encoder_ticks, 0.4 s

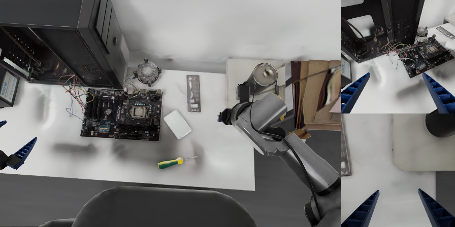R joints -28 -52 38 -103 140 -76 134, 373 -250 50, 24 0 -97, 1 -100 0, 75. L joints 30 25 53 -124 -87 -78 -38, 247 409 244, 75 -31 -58, -40 -92 -2, 101. Camera 165 -30 886, 25 2 -97, 6 -100 0
1724,1455,2480,871,3636,1186,3577,75,2387,2337,2656,637,1058,1165,1617,101

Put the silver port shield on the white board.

1652,1536,2527,919,3665,1157,3604,75,2387,2337,2656,637,1058,1165,1617,101
